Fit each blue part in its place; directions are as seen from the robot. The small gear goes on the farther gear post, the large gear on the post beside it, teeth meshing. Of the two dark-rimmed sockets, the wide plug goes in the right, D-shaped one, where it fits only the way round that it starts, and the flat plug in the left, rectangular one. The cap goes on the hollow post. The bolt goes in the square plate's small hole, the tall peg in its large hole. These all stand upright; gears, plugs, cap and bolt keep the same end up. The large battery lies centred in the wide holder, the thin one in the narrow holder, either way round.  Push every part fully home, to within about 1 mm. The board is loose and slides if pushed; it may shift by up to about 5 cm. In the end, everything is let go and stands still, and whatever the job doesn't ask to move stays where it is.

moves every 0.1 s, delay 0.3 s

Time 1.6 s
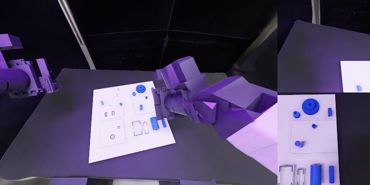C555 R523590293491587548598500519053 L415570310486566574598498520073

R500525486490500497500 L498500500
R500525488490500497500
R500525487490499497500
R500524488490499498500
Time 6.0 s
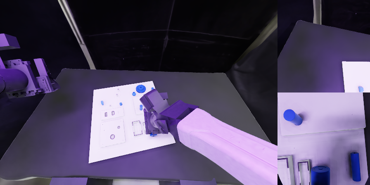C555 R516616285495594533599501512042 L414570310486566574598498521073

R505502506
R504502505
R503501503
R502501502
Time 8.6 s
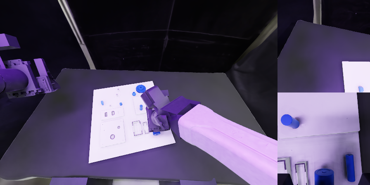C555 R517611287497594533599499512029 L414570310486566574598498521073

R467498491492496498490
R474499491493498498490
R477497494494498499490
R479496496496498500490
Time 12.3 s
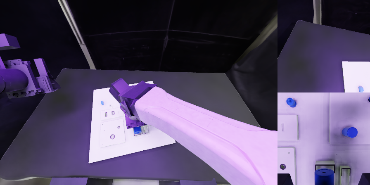C555 R496610287495597522598500521029 L414570310486566574598498521073

R500501503
R500502504
R500502504
R501502504
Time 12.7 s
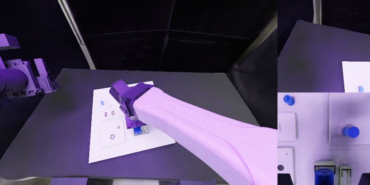C555 R496611287496598521598499521029 L414570310486566574598498521073

R501501504
R500501504
R500501504500500500490
R500503503502500500490
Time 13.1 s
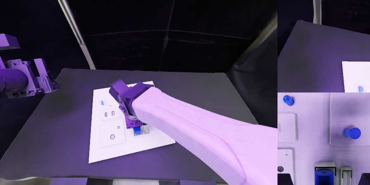C555 R495612287497598521598499521029 L414570310486566574598498521073

R502504501505500501490
R502506501507500502490
R502506500509500503490
R499502501511500504490
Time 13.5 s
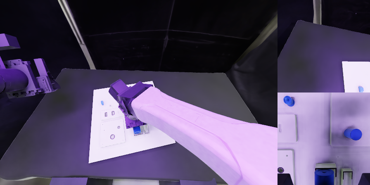C555 R495612288497598521598499521029 L414570310486566574598498521073

R499498502512500505490
R500497502510501504490
R500497501506500503490
R500496501504500502490
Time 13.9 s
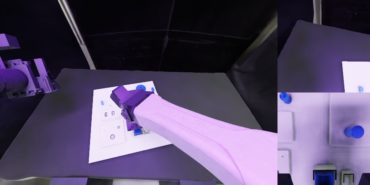C555 R496616287496596527598498521029 L414570310486566574598498521073

R500496501503500502490
R500496501503500502490
R500496501503500502490
R500496501503500502490
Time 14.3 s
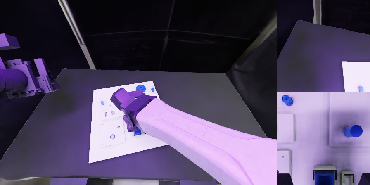C555 R496616287495595530598499521029 L414570310486566574598498521073

R500496501
R500497501
hold
hold
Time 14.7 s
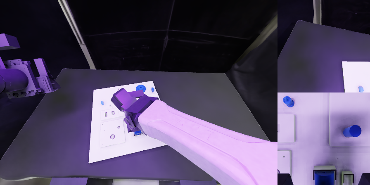C555 R496615287493595532598500521029 L414570310486566574598498521073

hold
R500500500500500500514
R500499500500500500514
R500497500500500500513
R501496499
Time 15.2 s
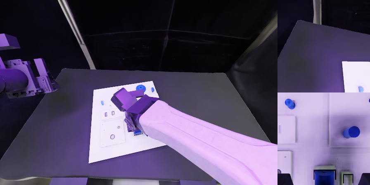C555 R496615287493594533598500521029 L414570310486566574598498521073

R501491499
R501486499
R501479499
R501473500
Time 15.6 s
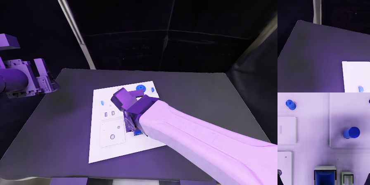C555 R496614287492594534598501521041 L414570310486566574598498521073

R504471507501500500500
R509473512503500500500
R517481523504500499500
R523487534505500498500
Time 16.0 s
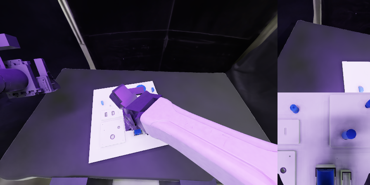C555 R495608288491593535598502521041 L414570310486566574598498521073

R524492536505500498500
R522494539506499499505
R519496542507498500505
R518497543507498500500
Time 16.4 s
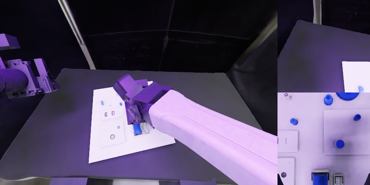C555 R499604294491592538598502520041 L414570310486566574598498521073

R517498546507497500500
R517500547506497500500
R516503545505497500500
R517504545505497500500
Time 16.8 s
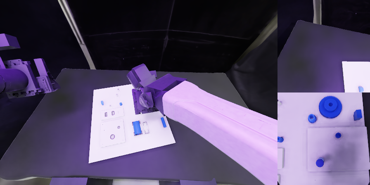C555 R507602306491588546598500518046 L414570310486566574598498521073

R518504545505496500500
R516504544505496501500
R515506541505497501500
R512509536505497501500
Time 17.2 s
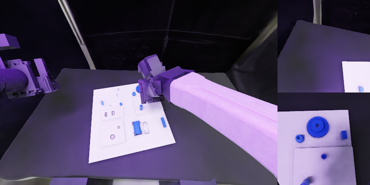C555 R513602319491585552598500518046 L414570310486566574598498521073

R510510530504497500500
R508510527503497500500
R507509523502497500500
R507509520
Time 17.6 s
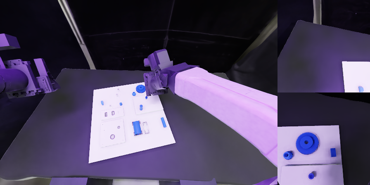C555 R517602329489582557598500519046 L414570310486566574598498521073

R506509518502498500500
R506510516
R506511515
R507514514500499500500
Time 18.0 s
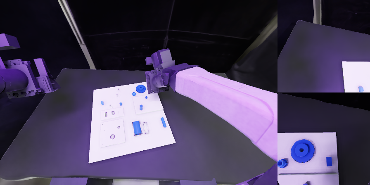C555 R519604333488580559598500520046 L414570310486566574598498521073

R507515512
R506513510
R505512507
R504512505
